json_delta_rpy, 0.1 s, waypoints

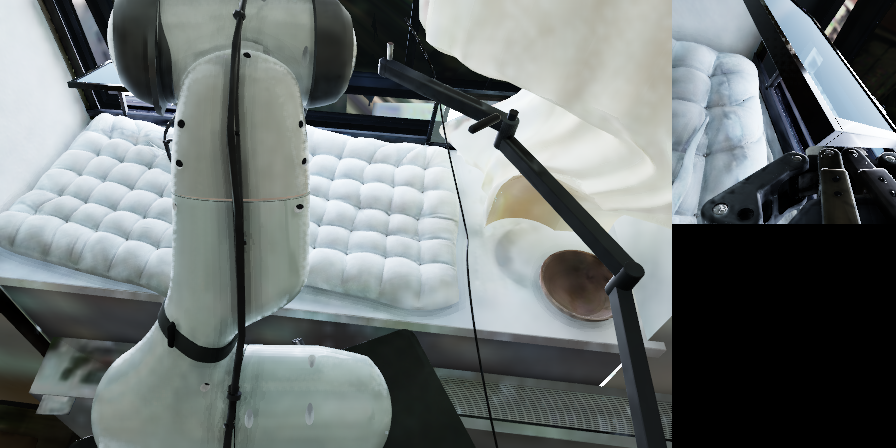R 777 -66 182, 83 44 -36, 56 -69 46, 0. Camera -186 -10 849, 59 -24 -77, -38 -93 0

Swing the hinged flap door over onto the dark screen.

{"arm": {"position": {"x": -0.1, "y": -4.2, "z": 59.7}, "rotation": {"roll": -1.2, "pitch": 0.2, "yaw": 0.7}}}
